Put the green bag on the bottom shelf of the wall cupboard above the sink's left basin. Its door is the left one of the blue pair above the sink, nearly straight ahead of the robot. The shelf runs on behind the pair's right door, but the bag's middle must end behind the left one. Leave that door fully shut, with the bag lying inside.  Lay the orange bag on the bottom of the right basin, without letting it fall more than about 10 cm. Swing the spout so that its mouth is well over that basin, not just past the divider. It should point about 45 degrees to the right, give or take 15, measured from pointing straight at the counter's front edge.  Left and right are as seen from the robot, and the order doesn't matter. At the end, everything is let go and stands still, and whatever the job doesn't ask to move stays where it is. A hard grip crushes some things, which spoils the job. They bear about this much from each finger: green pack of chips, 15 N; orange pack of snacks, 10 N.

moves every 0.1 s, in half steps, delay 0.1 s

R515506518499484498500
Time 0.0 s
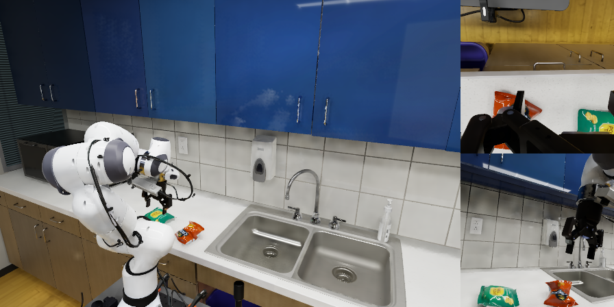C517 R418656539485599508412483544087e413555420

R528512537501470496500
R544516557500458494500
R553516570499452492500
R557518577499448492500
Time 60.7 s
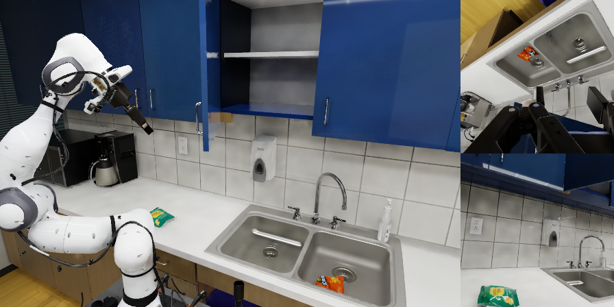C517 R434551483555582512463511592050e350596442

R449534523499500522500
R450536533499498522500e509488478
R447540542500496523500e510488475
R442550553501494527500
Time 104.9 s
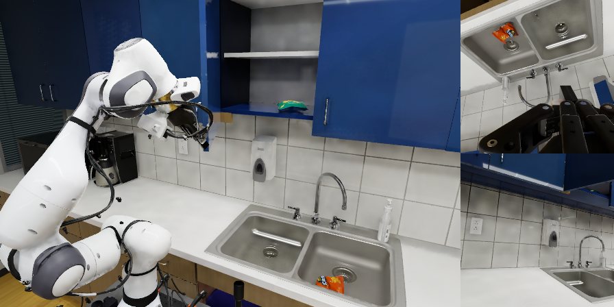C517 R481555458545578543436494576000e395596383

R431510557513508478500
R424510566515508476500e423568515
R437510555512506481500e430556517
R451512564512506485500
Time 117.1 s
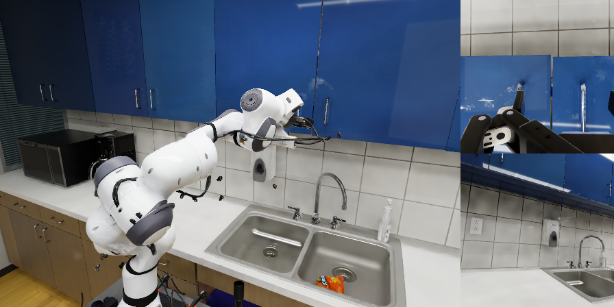C517 R567550514558535573421501562088e444570399

hold
hold
hold
hold
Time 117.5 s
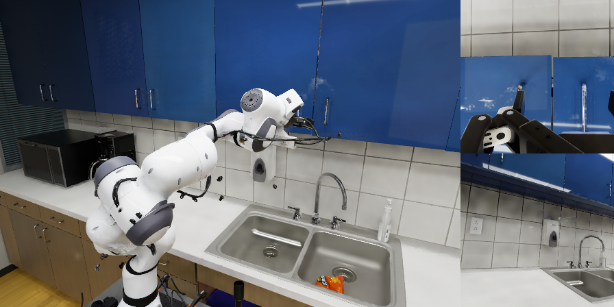C517 R567550514558535573421501562088e444570399

hold
hold
hold
hold
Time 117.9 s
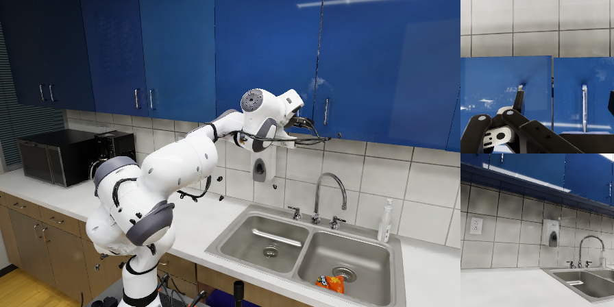C517 R567550514558535573422500562088e444570399

hold
hold
hold
hold
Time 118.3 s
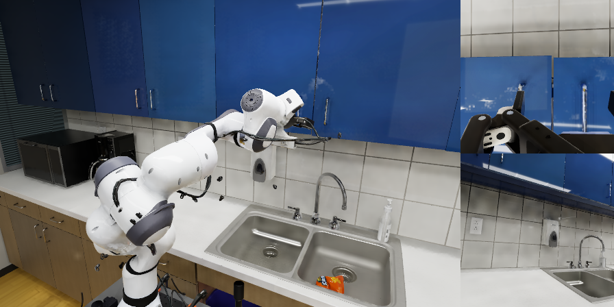C517 R567550514558535573421500562088e444570399

done
